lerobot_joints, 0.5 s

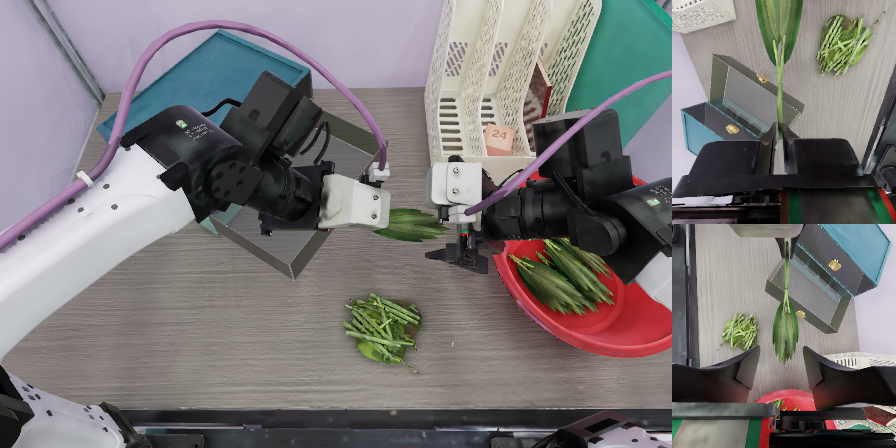R joints 19 70 62 -39 -42 -59, 269 -114 225, 24 80 -55, 95 -7 32, 71. L joints -41 93 89 -57 9 56, 294 56 214, 26 -44 -86, -94 9 -33, 7. Camera -7 4 707, 50 2 -86, 1 -100 -2
{"right_j1.pos": 19.3, "right_j2.pos": 70.3, "right_j3.pos": 61.8, "right_j4.pos": -39.5, "right_j5.pos": -41.9, "right_j6.pos": -59.2, "right_grip.pos": 82, "left_j1.pos": -41.1, "left_j2.pos": 92.9, "left_j3.pos": 89.2, "left_j4.pos": -57.0, "left_j5.pos": 8.7, "left_j6.pos": 56.1, "left_grip.pos": 8}

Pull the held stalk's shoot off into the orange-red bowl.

{"right_j1.pos": 21.5, "right_j2.pos": 72.8, "right_j3.pos": 56.7, "right_j4.pos": -28.7, "right_j5.pos": -39.2, "right_j6.pos": -55.8, "right_grip.pos": 83, "left_j1.pos": -41.1, "left_j2.pos": 92.9, "left_j3.pos": 89.2, "left_j4.pos": -57.0, "left_j5.pos": 8.7, "left_j6.pos": 56.1, "left_grip.pos": 2}
